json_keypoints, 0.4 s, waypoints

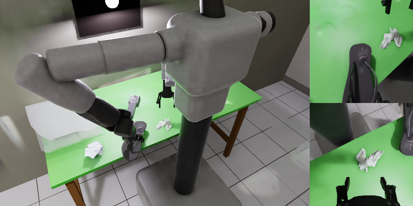R 213 12 91, -42 21 -88, 46 89 -1, 70. L 96 256 70, 34 -27 -90, -62 -79 0, 58. Camera -504 473 837, 67 -36 -65, -47 -88 1
{"right": {"points": [263.6, -12.4, 197.6, 192.8, -27.4, 91.9, 234.0, 52.1, 91.0]}, "left": {"points": [54.2, 288.0, 177.6, 71.6, 225.2, 69.6, 119.6, 286.2, 69.8]}}

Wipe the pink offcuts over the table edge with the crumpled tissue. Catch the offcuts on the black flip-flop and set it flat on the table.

{"right": {"points": [270.9, -18.6, 206.7, 200.2, -33.6, 100.8, 241.0, 47.1, 100.7]}, "left": {"points": [101.4, 293.0, 178.8, 132.2, 246.6, 70.9, 154.8, 276.1, 71.1]}}
